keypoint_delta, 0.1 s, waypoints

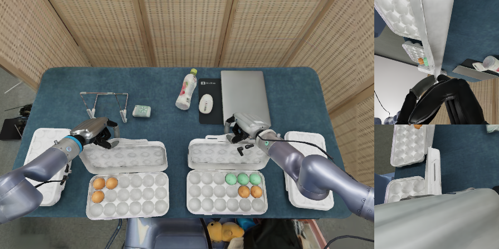R 142 654 209, -65 73 -19, 2 27 96, 0, tips 8 100 101, -7 114 145, -17 76 98, -26 86 79, -42 85 69. L -224 654 195, 78 62 -13, -5 27 96, 2, tips 9 99 108, 36 106 139, 33 79 88, 40 87 67, 56 85 58. Camera 858, 1 93 36, 100 -1 0

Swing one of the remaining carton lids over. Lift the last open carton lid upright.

R499489468502503508502501500t500500501i500501500 L501489470498501496498503504t500500500i500500500
